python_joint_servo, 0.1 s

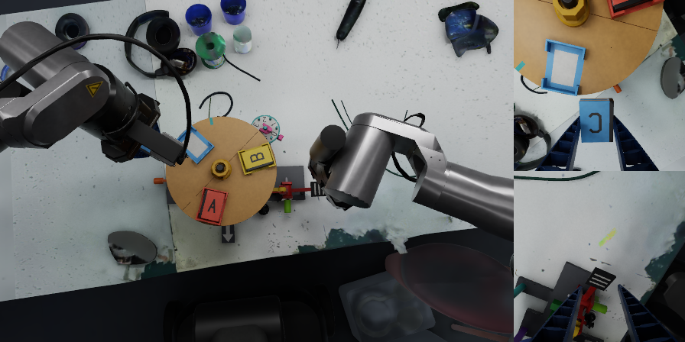R joints -54 -63 64 -108 -67 76 34, 319 -206 97, 0 2 -100, -90 -43 -1, 47. L joints -87 48 -81 -74 -78 -75 -8, 430 130 187, -9 -13 -99, -82 58 0, 39. Camera 241 -57 859, 17 -2 -99, -11 -99 0
right.servo_j([-0.939, -1.101, 1.120, -1.886, -1.176, 1.326, 0.590])
right.gripper.move(0.047)
left.servo_j([-1.518, 0.831, -1.410, -1.292, -1.361, -1.307, -0.147])
left.gripper.move(0.039)

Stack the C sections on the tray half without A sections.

right.gripper.move(0.046)
left.servo_j([-1.589, 0.716, -1.491, -1.210, -1.291, -1.283, -0.059])
left.gripper.move(0.028)
